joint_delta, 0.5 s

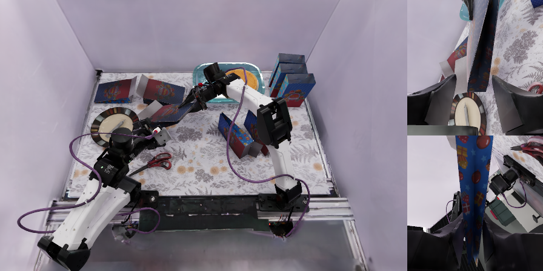R joints 34 129 110 -38 -65 73, 312 112 210, -32 88 -36, -46 -48 -75, 23. L joints -25 22 29 -22 7 47, 221 207 225, 82 -51 -26, -53 -51 -68, 58. Camera -220 27 942, 49 0 -87, 2 -100 1

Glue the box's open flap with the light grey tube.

R499518539469527345477 L836663596387782594499
